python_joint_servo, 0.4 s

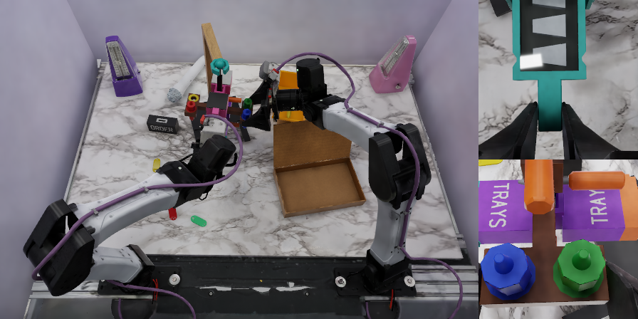R joints 23 115 84 5 -57 -21, 421 27 171, 11 97 -23, 99 -12 -3, 70. L joints -46 72 46 -18 -31 -26, 284 122 128, 80 -7 -60, -11 -99 -2, 14. Camera -175 60 936, 50 -1 -87, 0 -100 1
right.servo_j([0.405, 2.002, 1.470, 0.085, -1.001, -0.372])
right.gripper.move(0.070)
left.servo_j([-0.806, 1.262, 0.808, -0.310, -0.549, -0.457])
left.gripper.move(0.014)

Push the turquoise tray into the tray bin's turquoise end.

right.servo_j([0.410, 2.002, 1.470, 0.082, -1.007, -0.370])
right.gripper.move(0.058)
left.servo_j([-0.768, 1.298, 0.827, -0.254, -0.526, -0.433])
left.gripper.move(0.001)
